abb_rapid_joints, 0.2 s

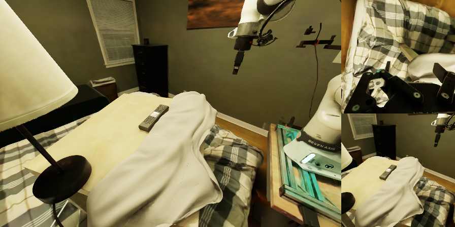R joints 1 -25 -11 -135 4 108 -19, 403 -49 136, -2 20 -98, -12 97 20, 88. Camera 315 669 335, 48 -66 -57, -82 -57 -3
MoveAbsJ [0.7,-25.1,-11.3,-135.4,4.4,107.9,-18.8], vmax, fine, tool0;
g_MoveTo 87.6;

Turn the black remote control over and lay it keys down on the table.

MoveAbsJ [8.7,-16.7,-12.2,-128.5,11.9,112.2,-36.8], vmax, fine, tool0;
